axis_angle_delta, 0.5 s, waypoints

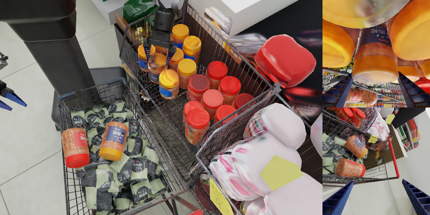R 317 -52 357, 45 83 -33, 57 1 82, 103. L -3 428 126, 46 -18 -87, 36 93 0, 87. Camera 781 389 1142, -47 3 -88, 8 100 -1

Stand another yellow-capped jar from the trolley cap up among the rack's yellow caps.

right position: 0.0 0.0 0.1; rotation: -0.79 -0.46 0.40 0.4; gripper: 10.3
left position: 0.1 0.0 -1.7; rotation: -0.48 -0.37 -0.80 0.8; gripper: 4.5
